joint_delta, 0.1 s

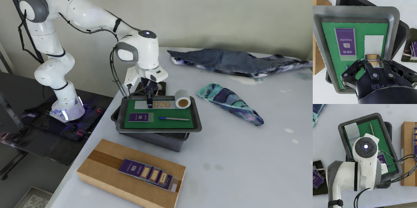R joints 7 1 -9 -121 0 124 -22, 551 -15 137, 1 0 -100, -32 95 0, 39. Camera 805 -671 714, -25 73 -64, 95 32 0

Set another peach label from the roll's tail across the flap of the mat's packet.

R500492502513500473502481
